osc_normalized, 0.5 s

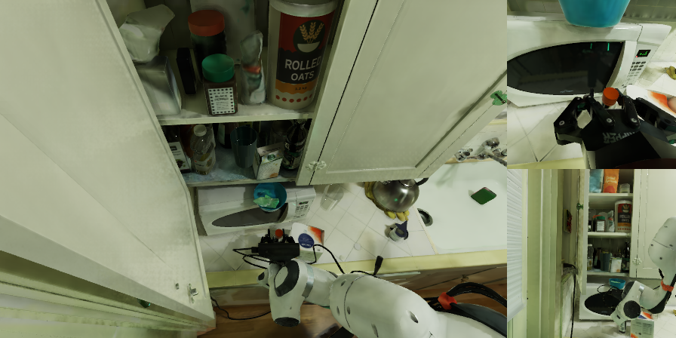R 561 -5 154, 78 -46 -42, -50 -86 0, 54. Camera 312 252 1088, 49 -29 -82, -51 -86 1

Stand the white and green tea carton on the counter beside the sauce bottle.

[-0.264, 0.090, 0.612, 0.019, -0.045, 0.038, -0.65]
